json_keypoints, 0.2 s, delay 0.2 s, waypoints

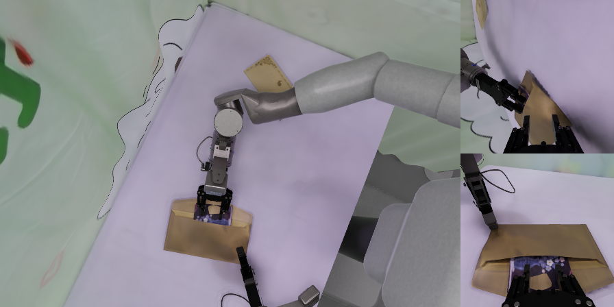R 425 105 15, -20 85 -48, 97 23 1, 39. L 311 172 37, 53 -63 -58, -36 45 -82, 35. Camera 390 68 939, 6 -13 -99, -91 -40 0
{"right": {"points": [449.2, 3.0, 73.4, 396.2, 98.3, 15.2, 454.0, 112.1, 15.5]}, "left": {"points": [247.7, 247.5, 106.0, 301.1, 184.8, 14.5, 320.8, 160.2, 59.3]}}

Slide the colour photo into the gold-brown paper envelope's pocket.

{"right": {"points": [449.0, -7.8, 83.9, 395.2, 87.0, 25.4, 453.9, 101.1, 25.3]}, "left": {"points": [245.1, 248.0, 103.3, 296.9, 185.8, 10.5, 317.9, 160.8, 55.7]}}
